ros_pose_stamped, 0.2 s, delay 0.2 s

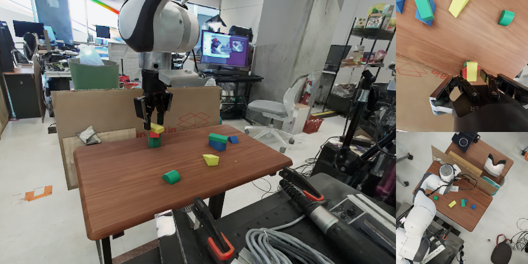R 688 112 73, 1 0 -100, -50 87 0, 57. Camera 114 315 319, 77 -50 -40, -50 -86 9
pose: {position: {x: 0.6885, y: 0.1119, z: 0.0731}, orientation: {x: -0.256, y: 0.967, z: 0.001, w: 0.004}}
gripper: {position: 0.0571}

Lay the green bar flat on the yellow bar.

pose: {position: {x: 0.6468, y: 0.0308, z: 0.1042}, orientation: {x: -0.287, y: 0.958, z: 0.002, w: 0.002}}
gripper: {position: 0.0577}
